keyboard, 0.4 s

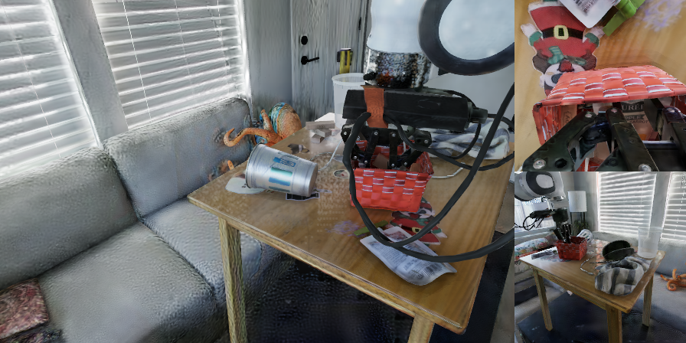R 188 283 480, 0 99 11, -94 -4 35, 30. Camera 346, -4 48 88, 100 7 0

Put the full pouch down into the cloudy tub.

> a1 x30
